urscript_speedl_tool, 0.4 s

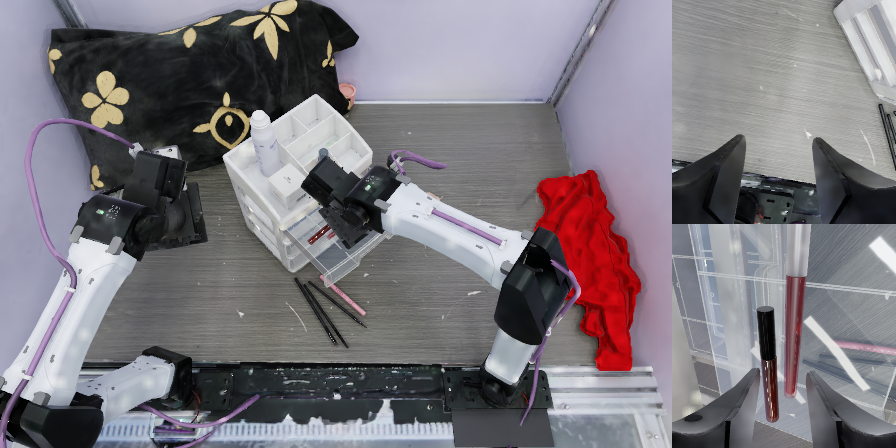R -4 796 451, 0 86 51, 61 40 -69, 35. L -279 736 401, -10 82 56, 98 0 18, 49. Camera 966, -1 87 49, 100 1 0

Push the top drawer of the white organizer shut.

speedl(in_tool([0.045, -0.017, -0.106, -0.13, 0.03, -0.10]), a=5) # right
rq_move(152) # right
speedl(in_tool([0.000, 0.000, 0.000, 0.00, 0.00, 0.00]), a=5) # left
rq_move(111) # left
